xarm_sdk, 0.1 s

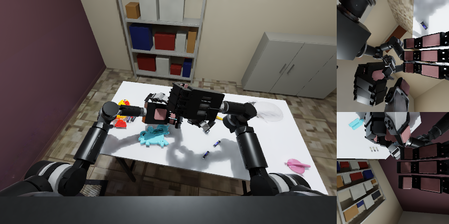R 530 -24 290, -11 79 -60, 48 58 66, 9, tips -21 93 159, -33 105 136, -39 119 107, -36 138 82. L 555 -51 218, 43 -75 50, 43 66 62, 29, tips -21 -99 156, -34 -127 145, -41 -146 121, -39 -165 95. Base. Camera 111 2 738, 64 0 -77, 0 -100 0
right.set_servo_cartesian([529.7, -24.4, 290.2, 132.4, -26.5, 166.2])
right.set_gripper_position(63)
right.move_thumb(-20.5, 93.4, 158.8)
right.move_index(-32.8, 105.5, 135.7)
right.move_middle(-39.4, 119.3, 107.0)
right.move_ring(-36.1, 137.7, 81.9)
left.set_servo_cartesian([555.0, -50.9, 217.9, 51.1, 37.1, 4.0])
left.set_gripper_position(202)
left.move_thumb(-21.3, -99.4, 156.0)
left.move_index(-34.4, -126.8, 145.5)
left.move_middle(-40.5, -146.4, 121.3)
left.move_ring(-38.8, -164.6, 94.8)
base.move(0.0, 0.0, 0.0)

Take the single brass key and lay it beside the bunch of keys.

right.set_servo_cartesian([529.6, -24.5, 289.4, 132.5, -26.4, 166.1])
right.set_gripper_position(60)
right.move_thumb(-20.4, 93.4, 158.8)
right.move_index(-32.9, 105.6, 135.8)
right.move_middle(-39.4, 119.6, 107.3)
right.move_ring(-36.1, 138.1, 82.2)
left.set_servo_cartesian([555.1, -51.0, 217.9, 51.1, 37.1, 3.9])
left.set_gripper_position(199)
left.move_thumb(-22.0, -99.1, 156.3)
left.move_index(-34.6, -126.2, 145.0)
left.move_ring(-38.8, -164.5, 94.7)
